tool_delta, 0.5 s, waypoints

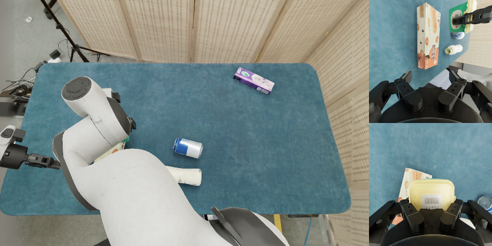R -239 721 237, 0 100 1, 98 0 17, 63. L -428 709 108, 76 64 -12, 64 -77 -6, 85. Camera 839, 1 93 36, 100 -1 0

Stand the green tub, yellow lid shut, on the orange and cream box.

R497444517500499537460 L500500500500500500501
